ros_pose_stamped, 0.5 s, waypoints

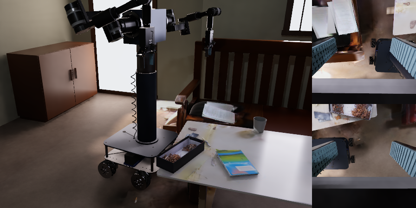R 349 -497 569, -1 1 -100, -2 -100 -1, 84. L 382 444 479, 2 -2 -100, 5 -100 2, 84. Base. Camera 1096 -1773 894, -45 83 -34, 88 48 0
right_pose: {position: {x: 0.3491, y: -0.4972, z: 0.5687}, orientation: {x: -1.000, y: 0.010, z: 0.006, w: 0.005}}
right_gripper: {position: 0.0844}
left_pose: {position: {x: 0.3817, y: 0.4439, z: 0.4786}, orientation: {x: 1.000, y: 0.025, z: 0.008, w: 0.009}}
left_gripper: {position: 0.0844}
base: {forward: 0.0000, left: 0.0000, turn_left: 0.000}

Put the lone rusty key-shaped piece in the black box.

right_pose: {position: {x: 0.3490, y: -0.4972, z: 0.5688}, orientation: {x: -1.000, y: 0.010, z: 0.006, w: 0.005}}
left_pose: {position: {x: 0.3818, y: 0.4440, z: 0.4786}, orientation: {x: 1.000, y: 0.025, z: 0.008, w: 0.010}}
base: {forward: 0.0222, left: 0.0112, turn_left: -0.010}
